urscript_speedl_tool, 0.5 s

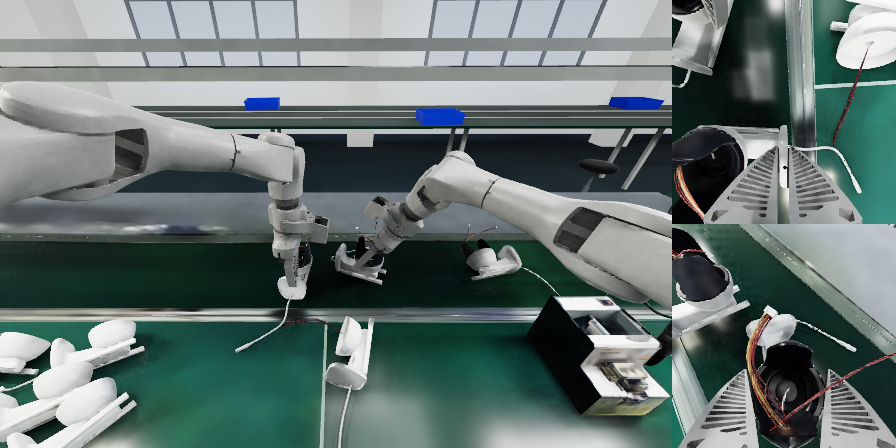R 90 548 647, -39 87 31, 60 -1 80, 99. L -118 536 536, -3 100 -1, -6 -1 -100, 11. Base. Camera 627, 0 55 84, 100 0 0

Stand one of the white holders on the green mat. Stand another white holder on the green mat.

speedl(in_tool([0.027, -0.001, -0.041, 0.01, 0.02, 0.00]), a=5) # right
rq_move(93) # right
speedl(in_tool([-0.005, -0.001, -0.041, 0.00, 0.00, -0.01]), a=5) # left
rq_move(255) # left
set_base([0.000, 0.000, 0.000])
